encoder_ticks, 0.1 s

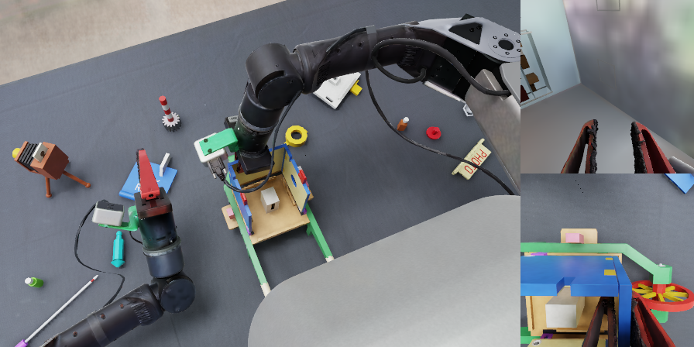R joints 37 164 -82 -3 -74 -7, 447 -7 173, 0 27 -96, 100 -3 -1, 6. L joints 4 145 -72 0 -80 -11, 478 142 268, 76 -18 63, -65 -10 76, 23. Camera 169 79 783, 37 -16 -91, -40 -92 0
2472,3910,1112,2012,1201,1969,6,2093,3701,1224,2045,1143,1921,23

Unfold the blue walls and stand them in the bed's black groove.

2459,3917,1106,2003,1198,1968,0,2093,3701,1224,2045,1143,1921,23
